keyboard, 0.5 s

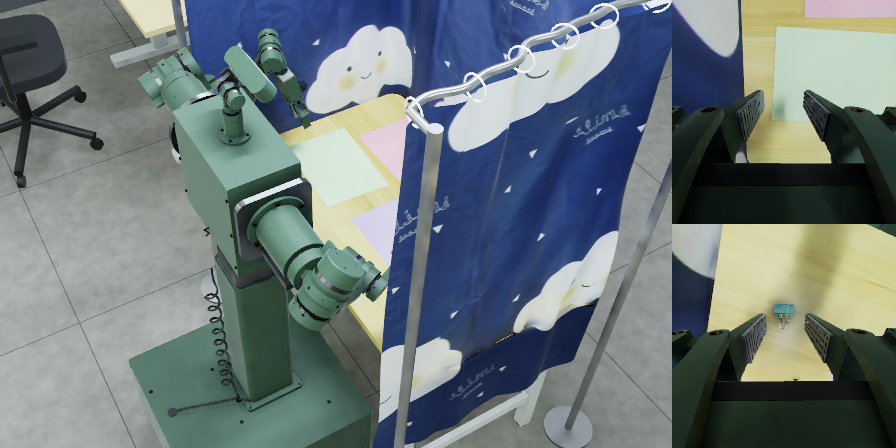R 266 1717 1304, -12 98 -13, -76 0 66, 49. L -105 1659 1974, 23 96 15, 51 1 -86, 49. Camera 1781, 0 73 68, 100 0 0

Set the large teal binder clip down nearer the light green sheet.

R> a5 f27 s10 e1 x4 L> z2
